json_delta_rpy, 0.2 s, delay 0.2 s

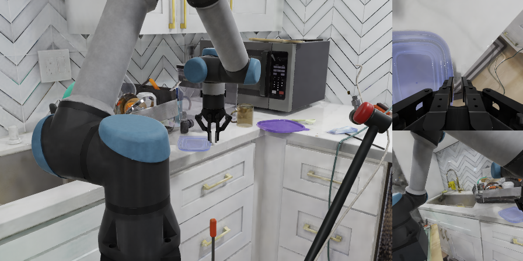R 600 -274 29, 0 -1 -100, -20 -98 1, 13. Camera -628 5 410, 95 -17 -27, -17 -98 0

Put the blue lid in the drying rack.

{"arm": {"position": {"x": 0.0, "y": 0.1, "z": -0.5}, "grip": 0.00}}
